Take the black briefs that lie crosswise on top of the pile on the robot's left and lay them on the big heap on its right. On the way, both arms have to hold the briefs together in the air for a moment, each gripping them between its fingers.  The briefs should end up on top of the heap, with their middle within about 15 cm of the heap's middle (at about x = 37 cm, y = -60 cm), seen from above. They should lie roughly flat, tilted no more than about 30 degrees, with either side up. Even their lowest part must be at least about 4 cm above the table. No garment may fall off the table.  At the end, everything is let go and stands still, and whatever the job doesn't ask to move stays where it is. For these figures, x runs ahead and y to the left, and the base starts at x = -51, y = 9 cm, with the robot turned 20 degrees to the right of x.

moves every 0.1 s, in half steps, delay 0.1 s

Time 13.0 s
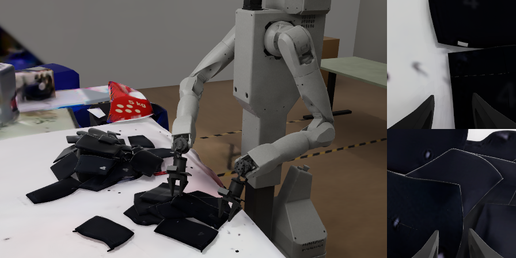C520 R477722642489581443404507528030e499642775 L525731611462582457421494560040e637669691 E500547

R497508497 L502508488
R499510497 L498510495
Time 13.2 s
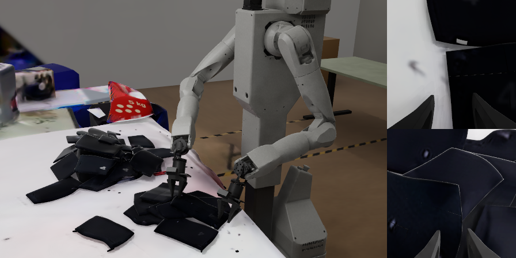C520 R477723642490581443404507528028e499642774 L526732611462582456420495560040e638668689 E500547

R500512500 L497510497
R499516502 L497512497e504496478
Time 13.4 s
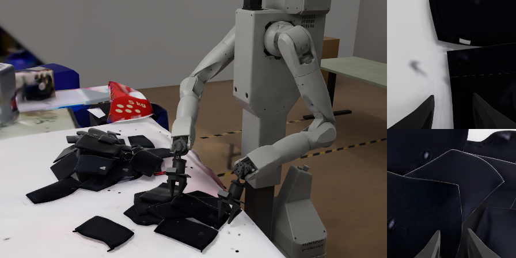C520 R477723641490581442404507527028e499642773 L526733610462582456420495559040e638668689 E500547

R501518503 L497514497e505496474
R501518504 L499514497
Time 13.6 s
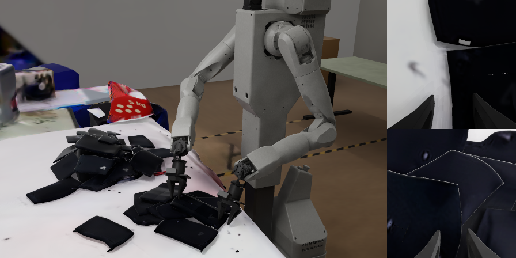C520 R476724641490581442404507527028e499642773 L525733610462581455420495559040e638668687 E500547

R500500500500500500500 L500500500
R500500500 L500500500500500500500
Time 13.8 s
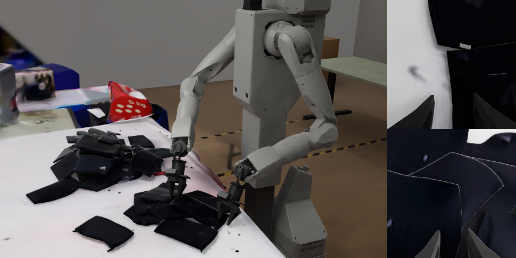C520 R476724640490580442404507527028e499642772 L525733609461581455420495560040e639668685 E500547

hold
R501504503
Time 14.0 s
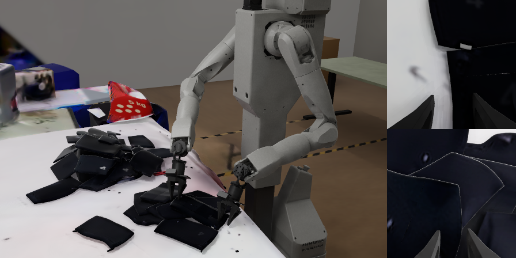C520 R476724640490580442404507527028e500642772 L525733609462581455420495560040e639668685 E500547

R501504503
R501504503
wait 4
R500504500 L498506499
L498506499
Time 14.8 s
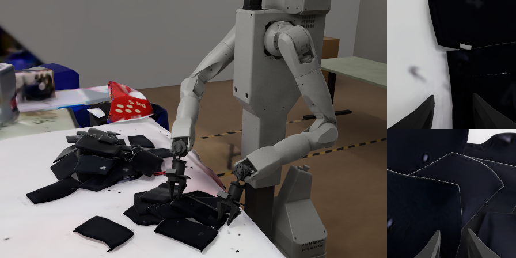C520 R476724640490580442404507527028e500642772 L525733609461581455420495560040e639668685 E500547

L498506499
L500504500
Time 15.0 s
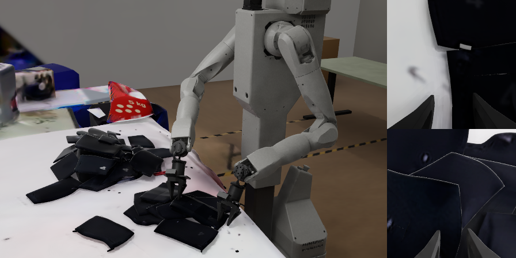C520 R476724640490581442404507527028e500642772 L525734609461580455420495560040e638668685 E500547

L500504500
L502504501
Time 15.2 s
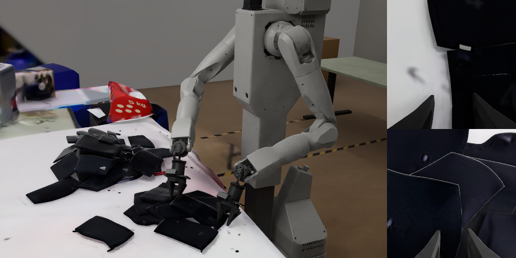C520 R476724640490581442404507527028e500642772 L524734609461580455420495560040e638668685 E500547

R500502500500500500472 L502504501501500498460
R500502500500500500472 L502504501501500498460
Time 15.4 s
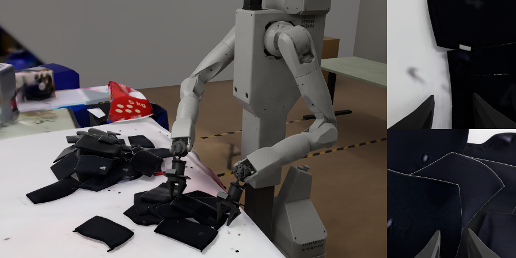C520 R476724640490580441404508527022e500642772 L524734609461580456420494560033e638668685 E500547

R497504501502500501485 L508504496499498497475
R501506504500500500492 L505504498500500500492
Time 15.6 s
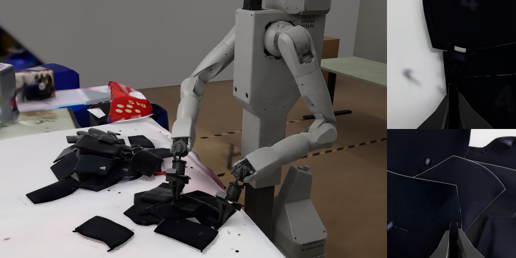C520 R477723639490580441404508527009e500642771 L523734609461580456420494560010e638668685 E500547

R499504502500500500492 L504502499500500500492
R499504502500500500492 L504502499500500500492
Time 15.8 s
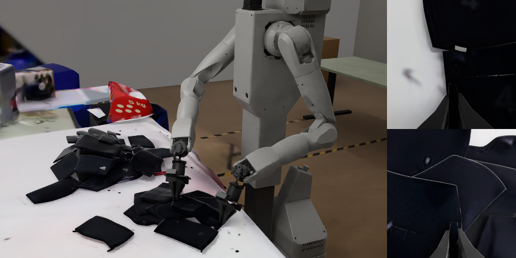C520 R477724639490580441404508527009e500642771 L523734609461580456420494560010e638668685 E500547

L504502499
hold
L502504501
hold
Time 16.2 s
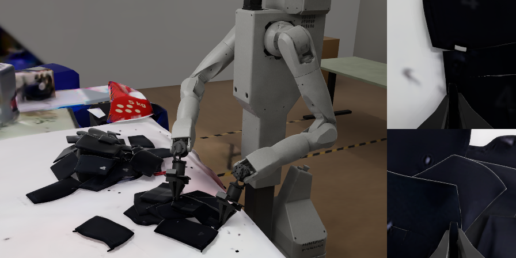C520 R477724639490580441404508527009e500642771 L523734609460580456420494560010e638668685 E500547

R500500500 L500500500
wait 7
R499488502 L497486501
R499476502 L496472505
R497454503 L489446507
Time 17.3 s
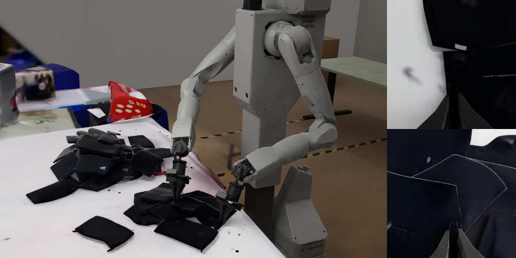C520 R477723639490581442404507527009e500642772 L524733610462581456420495560010e638668685 E500547

R491436501 L483426505
R487416502 L472400507497500508492e504498495
